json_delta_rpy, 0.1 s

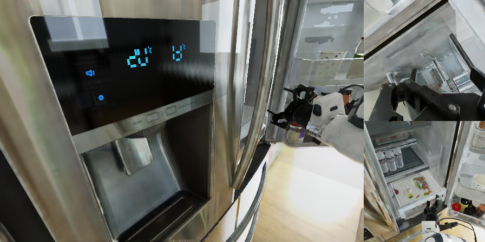R 485 -118 274, 88 -48 7, 31 45 -84, 88. Camera 272 547 497, 67 -61 -43, -69 -72 -5

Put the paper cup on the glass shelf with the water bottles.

{"arm": {"position": {"x": -14.3, "y": -5.4, "z": 7.5}, "rotation": {"roll": 3.0, "pitch": 0.8, "yaw": -0.3}}}
